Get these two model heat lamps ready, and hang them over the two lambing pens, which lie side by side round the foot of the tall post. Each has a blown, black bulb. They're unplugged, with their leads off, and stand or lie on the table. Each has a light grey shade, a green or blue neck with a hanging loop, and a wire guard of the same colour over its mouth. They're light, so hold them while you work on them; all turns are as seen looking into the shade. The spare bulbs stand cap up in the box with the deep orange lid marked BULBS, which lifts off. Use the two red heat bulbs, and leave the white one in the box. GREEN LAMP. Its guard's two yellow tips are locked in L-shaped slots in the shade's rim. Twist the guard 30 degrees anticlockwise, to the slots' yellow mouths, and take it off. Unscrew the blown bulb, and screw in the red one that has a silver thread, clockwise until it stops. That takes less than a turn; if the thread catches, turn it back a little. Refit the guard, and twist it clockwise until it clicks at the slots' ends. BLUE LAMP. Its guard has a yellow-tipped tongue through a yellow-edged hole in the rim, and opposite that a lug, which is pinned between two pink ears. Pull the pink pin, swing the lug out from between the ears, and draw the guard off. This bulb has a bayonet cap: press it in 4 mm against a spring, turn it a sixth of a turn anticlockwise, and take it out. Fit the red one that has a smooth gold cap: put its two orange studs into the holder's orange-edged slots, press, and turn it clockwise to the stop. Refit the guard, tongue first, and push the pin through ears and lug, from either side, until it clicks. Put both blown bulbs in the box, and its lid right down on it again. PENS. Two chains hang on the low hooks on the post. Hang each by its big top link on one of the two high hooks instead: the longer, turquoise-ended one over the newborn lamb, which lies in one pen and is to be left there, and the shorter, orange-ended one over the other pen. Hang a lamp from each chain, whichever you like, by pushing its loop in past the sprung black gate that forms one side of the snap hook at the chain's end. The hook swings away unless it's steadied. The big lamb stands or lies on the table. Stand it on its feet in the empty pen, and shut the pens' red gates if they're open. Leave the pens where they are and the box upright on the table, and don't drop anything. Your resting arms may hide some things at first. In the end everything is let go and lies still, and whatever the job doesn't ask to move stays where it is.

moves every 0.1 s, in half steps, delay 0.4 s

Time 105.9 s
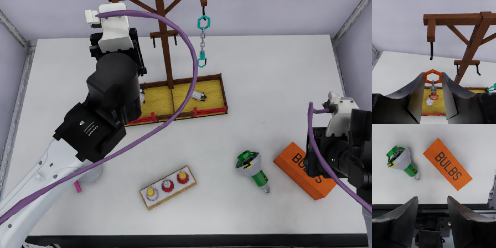C568 R573665295499587550600502498048 L466625348486510599599501514027

L503490510502506498490
L504492506502506498490
L506492504502506498490
L504492504
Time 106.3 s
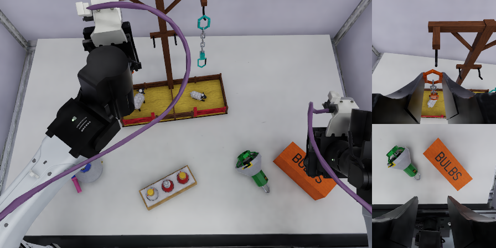C568 R573665295499587550600502498048 L464623349486510599599501514027

L504492504
L502492504
L502492504
L502492502
